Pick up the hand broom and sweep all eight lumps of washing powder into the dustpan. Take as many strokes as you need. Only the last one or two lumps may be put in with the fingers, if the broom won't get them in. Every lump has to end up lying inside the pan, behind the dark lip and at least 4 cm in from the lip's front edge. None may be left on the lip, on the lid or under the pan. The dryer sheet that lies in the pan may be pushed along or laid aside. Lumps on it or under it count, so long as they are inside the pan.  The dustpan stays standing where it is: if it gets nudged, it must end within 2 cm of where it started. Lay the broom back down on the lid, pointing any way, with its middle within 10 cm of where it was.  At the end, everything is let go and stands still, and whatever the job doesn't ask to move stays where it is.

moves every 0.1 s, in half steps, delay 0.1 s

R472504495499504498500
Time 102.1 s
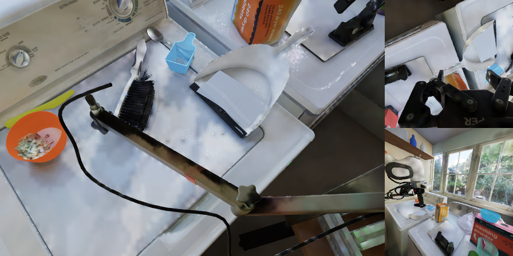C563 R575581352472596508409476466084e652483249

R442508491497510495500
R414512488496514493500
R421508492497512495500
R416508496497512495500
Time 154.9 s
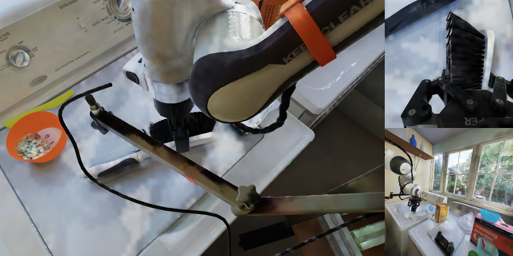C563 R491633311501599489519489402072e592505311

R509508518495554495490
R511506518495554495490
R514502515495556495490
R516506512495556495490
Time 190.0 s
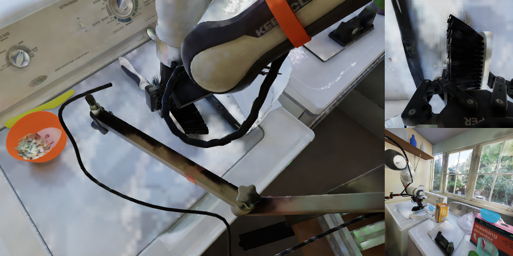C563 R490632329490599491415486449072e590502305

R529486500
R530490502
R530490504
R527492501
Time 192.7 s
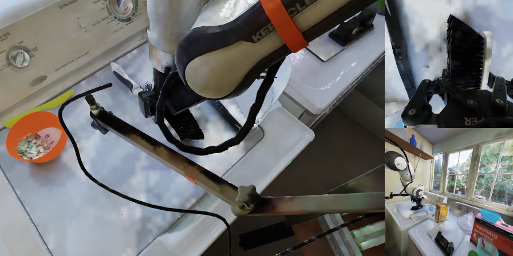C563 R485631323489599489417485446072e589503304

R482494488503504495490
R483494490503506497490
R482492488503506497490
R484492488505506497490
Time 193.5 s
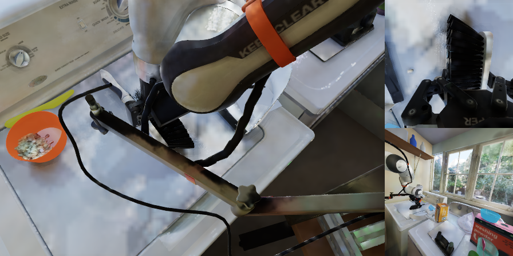C563 R480631318489599490418485445072e586505303

R497492503503506495490
R499492502503506497490
R499492502503506497490
R501492502503506497490
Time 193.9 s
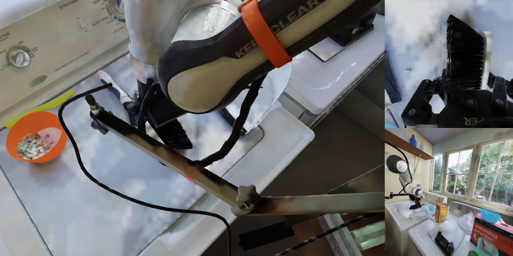C563 R479631318490599489417486445072e585506303

R501494502503504497490
R501494502
R502494501
R504496501
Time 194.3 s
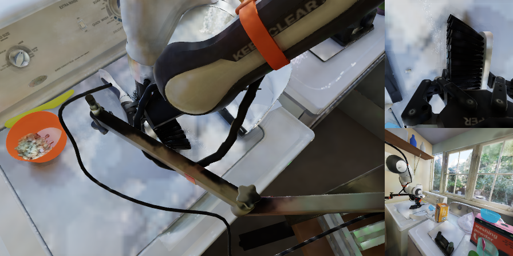C563 R479631318491599491416487447072e585506302

R505496503
R504496501
R504496501
R504496499
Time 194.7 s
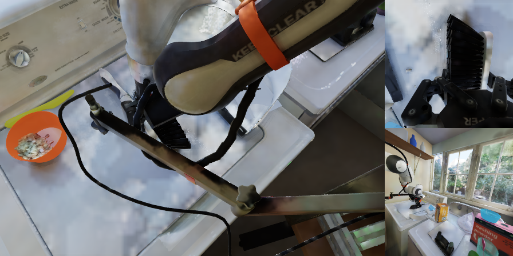C563 R479631319491599491416488447072e585506302

R504496499
R504498499
R504498499
hold
R504500499
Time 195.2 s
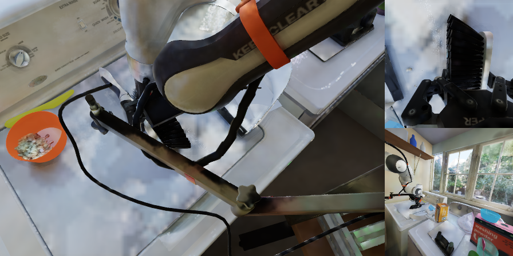C563 R479630319491599491416488447072e585506302

R504502499
R504502499
hold
hold
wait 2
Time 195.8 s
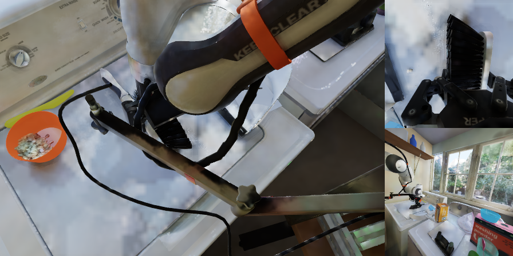C563 R480631318491599491416488447072e585506302

hold
R498504501
R496508501
R496508501
R497506503
R495506503
R495506503
R494506502
R494506502
R494506502
R494506502
R494506502
R494506502
R494506502
R494504502
R496502501
R496500501
hold
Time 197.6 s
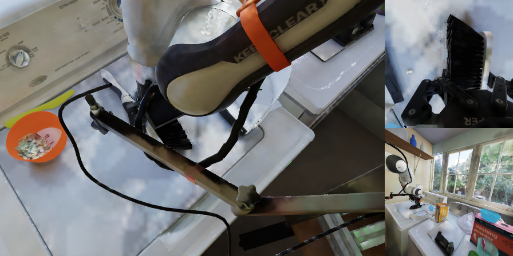C563 R480632318491599491416488447072e585506302

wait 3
R611504598
R724510694
R691368656
R622226569
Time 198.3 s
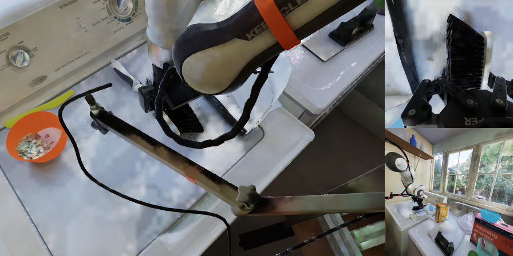C563 R490631334490599492417487446072e590502304

R523266456
R458358381
R464460383
R486528425493502496490
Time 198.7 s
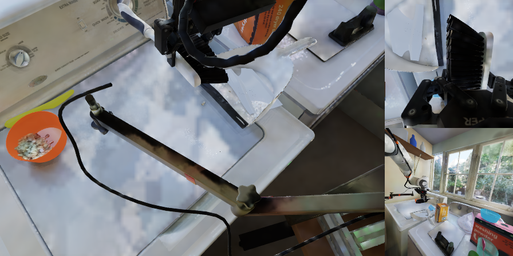C563 R495601339488599494418487445072e604491299

R509538471494506493490
R512524497495508497490
R506508500498508499490
R503500497498506501490
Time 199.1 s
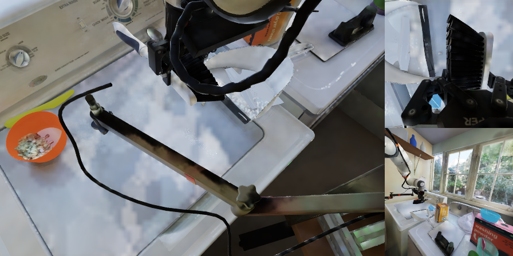C563 R495605333491599492418488445072e603491299

R502498493
R502498493
R502498493
R502498493
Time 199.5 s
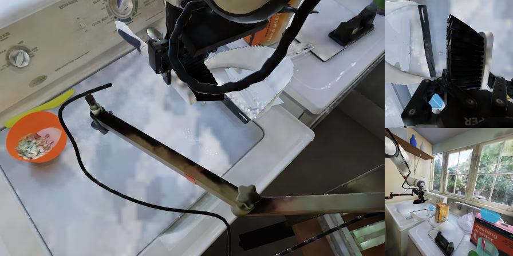C563 R495605333491599492417488446072e602491299

R502498493
R502498493
R503498495
R503496495
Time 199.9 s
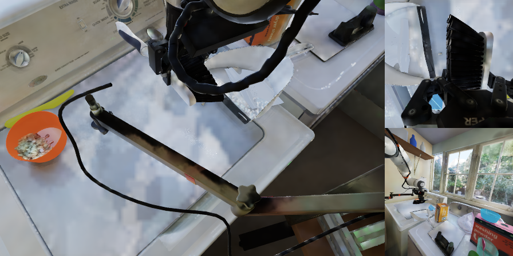C563 R495606333491599491416487447072e603491299

R503496497
R502496499
hold
hold
